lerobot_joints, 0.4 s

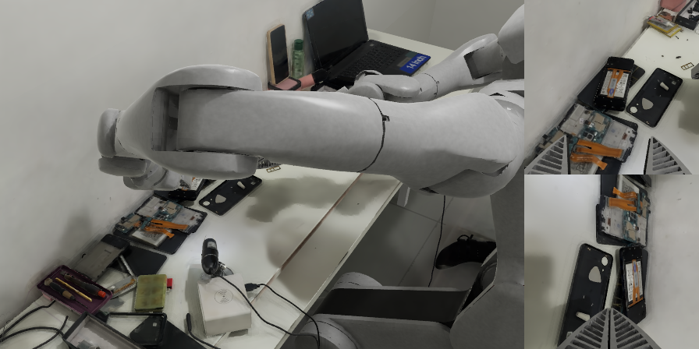R joints -39 -57 -66 -144 -41 -61 46, 526 -74 106, 69 25 -68, 67 13 73, 0. L joints -61 52 157 -102 -88 10 -24, 584 152 178, 34 -54 -77, -85 -52 -1, 79. Camera -79 780 926, 43 -64 -63, -83 -55 -1
{"right_j1.pos": -38.9, "right_j2.pos": -57.4, "right_j3.pos": -66.3, "right_j4.pos": -143.6, "right_j5.pos": -41.1, "right_j6.pos": -61.4, "right_j7.pos": 46.5, "right_grip.pos": 0, "left_j1.pos": -60.6, "left_j2.pos": 52.4, "left_j3.pos": 157.4, "left_j4.pos": -102.0, "left_j5.pos": -88.0, "left_j6.pos": 10.3, "left_j7.pos": -23.8, "left_grip.pos": 66}

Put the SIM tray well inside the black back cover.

{"right_j1.pos": -53.4, "right_j2.pos": -56.4, "right_j3.pos": -53.2, "right_j4.pos": -142.7, "right_j5.pos": -57.9, "right_j6.pos": -58.9, "right_j7.pos": 60.7, "right_grip.pos": 0, "left_j1.pos": -60.6, "left_j2.pos": 52.4, "left_j3.pos": 157.4, "left_j4.pos": -102.0, "left_j5.pos": -88.0, "left_j6.pos": 10.3, "left_j7.pos": -23.8, "left_grip.pos": 67}
